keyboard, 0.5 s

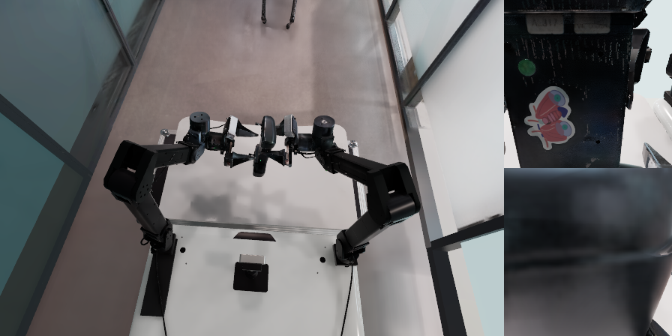R 49 712 470, -99 8 6, 7 3 100, 79. L 10 732 467, 99 7 -10, -10 -3 -99, 87. Camera 920, 1 88 47, 100 -1 0

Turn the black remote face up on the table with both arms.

R> x40 L> d25 f3 s1
